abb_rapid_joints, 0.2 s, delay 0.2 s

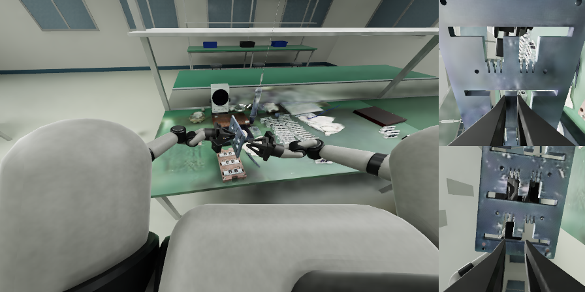R joints -32 64 -52 -100 123 46 -43, 439 -73 193, 22 97 11, -5 12 -99, 21. L joints -30 39 -38 -90 -43 -54 -3, 499 -6 187, 13 -98 -17, -16 15 -98, 12. Torso joints 572. Base. Camera 62 59 566, 70 0 -72, 0 -100 0
T_ROB_R: MoveAbsJ [-31.6,63.6,-52.4,-100.2,123.4,46.1,-43.5], vmax, fine, tool0;
T_ROB_R: g_MoveTo 21.0;
T_ROB_L: MoveAbsJ [-29.7,39.3,-38.4,-90.3,-43.3,-54.3,-3.0], vmax, fine, tool0;
T_ROB_L: g_MoveTo 11.8;
Set_torso [571.8];
Set_base [0.0,0.0,0.0];

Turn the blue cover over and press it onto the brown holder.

T_ROB_R: MoveAbsJ [-29.4,62.9,-46.7,-98.2,103.6,42.5,-55.7], vmax, fine, tool0;
T_ROB_R: g_MoveTo 59.6;
T_ROB_L: MoveAbsJ [-34.2,41.5,-42.9,-90.8,-38.6,-52.5,-11.9], vmax, fine, tool0;
T_ROB_L: g_MoveTo 0.0;
